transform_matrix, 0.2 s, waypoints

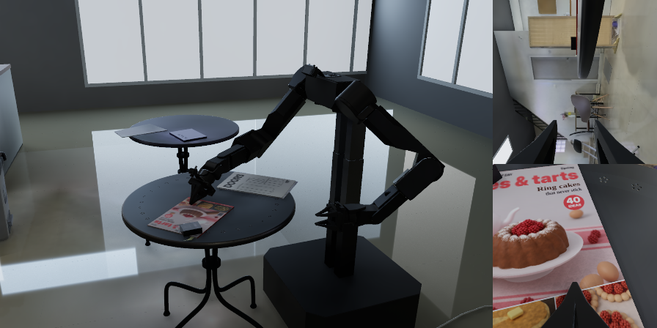R 622 39 17, 67 41 -62, 53 -85 1, 0. L 207 325 5, 99 -10 0, 0 0 -100, 34. Camera 983 1690 791, -32 -88 -34, -94 34 0
right matrix: 0.522 0.530 0.669 0.622 0.334 -0.848 0.412 0.039 0.785 0.008 -0.619 0.017; gripper: 0.000
left matrix: -0.102 0.004 0.995 0.207 -0.995 -0.002 -0.102 0.325 0.002 -1.000 0.004 0.005; gripper: 0.034

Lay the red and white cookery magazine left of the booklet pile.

right matrix: 0.524 0.544 0.656 0.567 0.343 -0.839 0.422 0.064 0.780 0.003 -0.626 0.010
left matrix: -0.102 -0.002 0.995 0.207 -0.995 0.005 -0.102 0.325 -0.005 -1.000 -0.003 0.005; gripper: 0.035
